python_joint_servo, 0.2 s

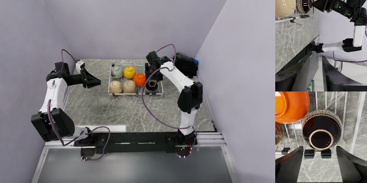R joints 26 114 106 -62 9 24, 393 -123 148, 38 1 -92, 1 -100 0, 67. L joints 16 83 73 -56 71 -18, 293 226 274, 39 -87 -30, 1 -32 95, 26. Camera -123 9 855, 51 -2 -86, -2 -100 2
right.servo_j([0.460, 1.990, 1.848, -1.080, 0.162, 0.421])
right.gripper.move(0.067)
left.servo_j([0.281, 1.446, 1.268, -0.979, 1.240, -0.313])
left.gripper.move(0.026)

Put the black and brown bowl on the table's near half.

right.servo_j([0.459, 1.996, 1.853, -1.086, 0.158, 0.418])
right.gripper.move(0.068)
left.servo_j([0.280, 1.456, 1.277, -0.982, 1.233, -0.310])
